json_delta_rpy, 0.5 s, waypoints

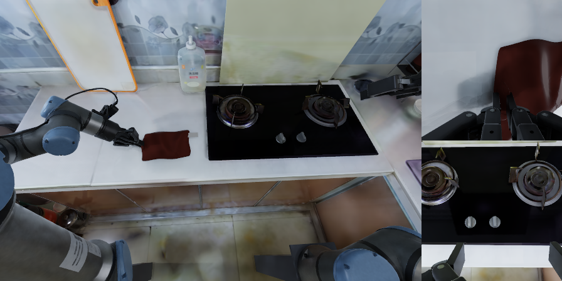R 379 -449 374, 48 0 -88, 0 -100 0, 88. L 482 247 19, 3 -62 -79, 3 -79 62, 9. Camera 69 -3 701, 52 -6 -85, -6 -100 3

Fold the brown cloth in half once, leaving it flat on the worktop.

{"left": {"position": {"x": 0.5, "y": -6.8, "z": 28.5}, "rotation": {"roll": 10.9, "pitch": 0.5, "yaw": 0.0}, "grip": 0.00}}
